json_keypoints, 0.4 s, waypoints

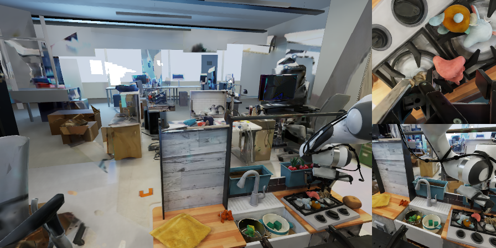R 662 -355 100, 10 -7 -99, 50 87 -1, 61. Camera -41 463 711, 95 -13 -28, -14 -99 0
{"arm": {"points": [650.8, -346.4, 219.2, 642.3, -389.6, 100.5, 682.6, -319.6, 99.6]}}

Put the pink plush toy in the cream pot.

{"arm": {"points": [663.4, -357.4, 183.7, 657.2, -399.6, 64.6, 697.8, -330.4, 65.0]}}
